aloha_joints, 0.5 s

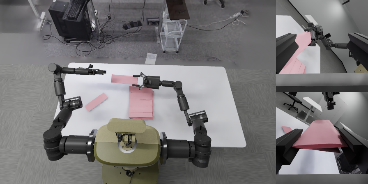R joints -53 76 68 -70 102 69 -110, 525 -5 291, 14 98 -12, 82 -4 57, 58. L joints -140 -85 76 -62 -88 105 16, 529 206 379, -1 -100 -1, -63 0 78, 75. Camera -142 -41 1379, 46 0 -89, 4 -100 2
[-2.449, -1.476, 1.329, -1.083, -1.540, 1.836, 0.285, 0.97, -0.917, 1.327, 1.185, -1.227, 1.784, 1.196, -1.914, 0.74]

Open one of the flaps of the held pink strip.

[-2.449, -1.476, 1.329, -1.083, -1.540, 1.836, 0.285, 1.00, -0.859, 1.250, 1.350, -1.186, 1.951, 1.497, -2.089, 0.70]
